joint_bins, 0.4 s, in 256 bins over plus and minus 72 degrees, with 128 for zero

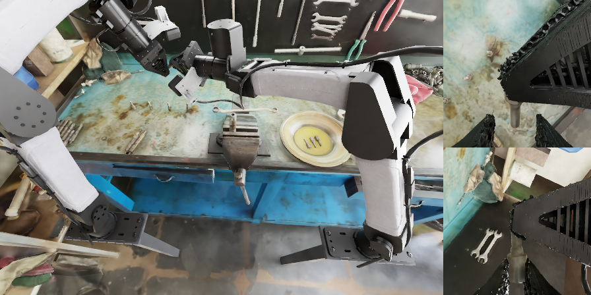R joints 49 126 105 12 -16 -114, 400 178 268, 43 89 -16, -26 30 92, 14. L joints -16 106 116 -81 12 31, 377 211 260, 26 -29 -92, -75 -66 -1, 33. Camera -87 2 563, 56 6 -83, 7 -100 -3

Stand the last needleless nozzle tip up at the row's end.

128 128 128 128 128 170 0 140 123 120 134 154 132 93
